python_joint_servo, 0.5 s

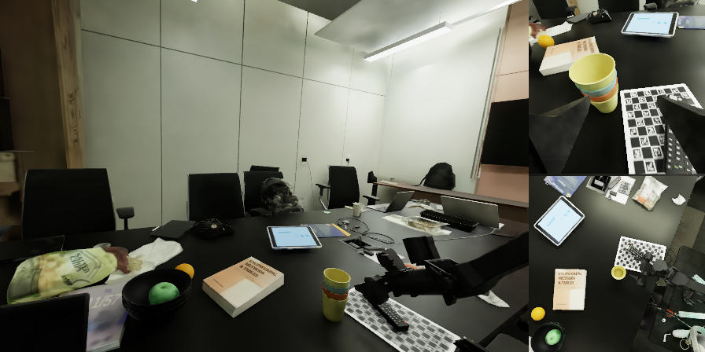R joints -11 78 24 21 -17 -6, 353 -19 136, 84 14 -53, 11 -99 -8, 86. Camera -30 534 518, 89 -44 -13, -44 -90 6
arm.servo_j([-0.199, 1.362, 0.413, 0.358, -0.304, -0.105])
arm.gripper.move(0.086)

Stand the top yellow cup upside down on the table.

arm.servo_j([0.098, 1.380, 0.250, 0.844, 0.010, -0.007])
